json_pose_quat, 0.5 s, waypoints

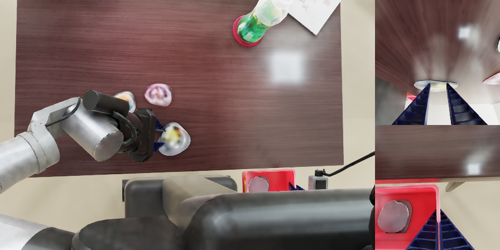R 19 -259 -31, 52 1 -85, 1 -100 0, 5. L 163 121 13, -4 -53 -85, 100 -9 1, 31. Camera 143 212 865, 6 -18 -98, -2 -98 18
{"right": {"position": [0.019, -0.259, -0.031], "rotation": [0.003, -0.963, -0.004, -0.270], "gripper": 0.005}, "left": {"position": [0.163, 0.121, 0.013], "rotation": [0.189, 0.711, 0.646, -0.202], "gripper": 0.031}}

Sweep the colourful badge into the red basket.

{"right": {"rotation": [0.005, -0.963, -0.008, -0.270], "gripper": 0.000}, "left": {"position": [0.160, 0.094, 0.013], "rotation": [0.187, 0.712, 0.645, -0.203]}}
